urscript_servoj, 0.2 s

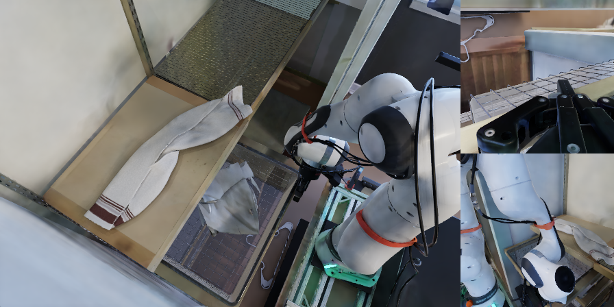R joints -15 3 -31 -166 36 137 -76, 186 -106 -138, -1 55 -84, 9 83 55, 0. Camera 247 318 920, 20 -40 -89, -89 -45 0
servoj([-0.2589, 0.0558, -0.5456, -2.9010, 0.6323, 2.3978, -1.3240])
rq_move(254)

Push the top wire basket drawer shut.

servoj([-0.2533, 0.0937, -0.4961, -2.8478, 0.8580, 2.4115, -1.5431])
rq_move(255)
